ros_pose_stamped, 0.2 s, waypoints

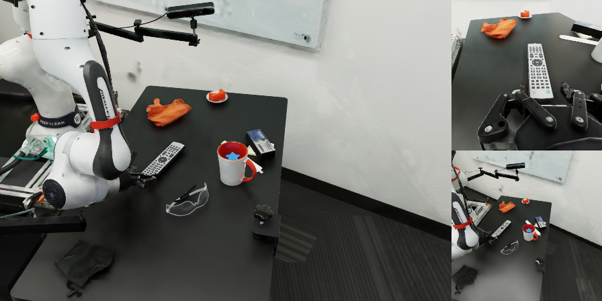R 326 -124 38, 25 82 -51, 96 -29 0, 73. Camera 725 -924 819, -15 76 -63, 98 19 0
pose: {position: {x: 0.3257, y: -0.1244, z: 0.0376}, orientation: {x: -0.698, y: -0.516, z: -0.400, w: 0.295}}
gripper: {position: 0.0727}

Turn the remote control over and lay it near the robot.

pose: {position: {x: 0.3222, y: -0.1299, z: 0.0793}, orientation: {x: -0.698, y: -0.515, z: -0.400, w: 0.295}}
gripper: {position: 0.0719}
